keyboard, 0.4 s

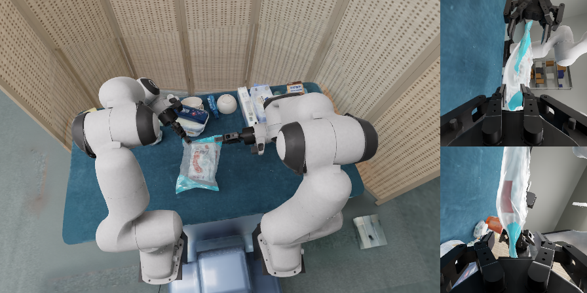R -4 959 519, -98 18 -9, -13 -93 -34, 63. L -139 976 529, 64 32 -70, 10 -94 -34, 23. Camera 1173, 0 89 46, 100 0 0

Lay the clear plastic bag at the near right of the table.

R> a8 f1 s1 x45 L> x23
